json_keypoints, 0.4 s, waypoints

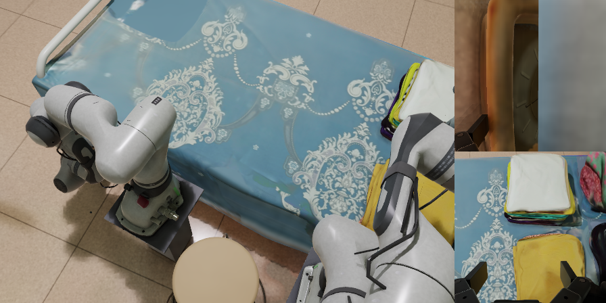R 346 -360 828, 48 0 -87, 0 -100 0, 88. L 177 706 59, 84 0 -55, 55 0 84, 88. Camera -339 -142 1676, 41 23 -88, 49 -87 0
{"right": {"points": [288.0, -359.5, 933.3, 346.2, -305.7, 828.4, 346.1, -413.4, 828.3]}, "left": {"points": [77.2, 705.2, 124.9, 207.0, 705.6, 103.9, 147.8, 705.8, 13.9]}}

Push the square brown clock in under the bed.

{"left": {"points": [99.5, 705.1, 126.4, 229.5, 705.5, 106.5, 171.2, 705.6, 16.1]}}
